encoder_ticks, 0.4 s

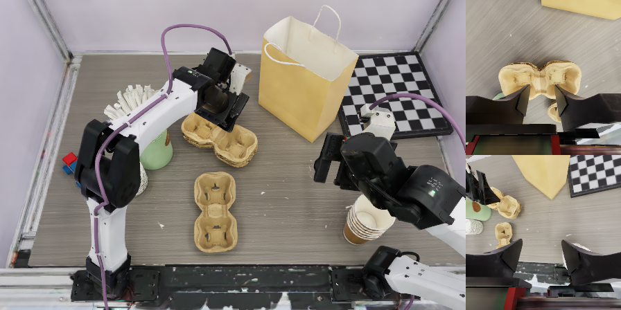R joints 46 48 61 -59 30 42, 194 -193 246, 78 9 -62, -3 -98 -19, 87. L joints -32 113 97 -44 2 2, 392 55 122, 39 -28 -87, -57 -82 1, 54. Camera -176 23 951, 49 0 -87, 0 -100 -1
2576,2598,2743,1379,2394,2524,87,1681,3339,3153,1542,2065,2069,54

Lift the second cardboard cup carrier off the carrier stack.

2576,2598,2743,1379,2394,2524,87,1684,3341,3155,1540,2054,2062,55
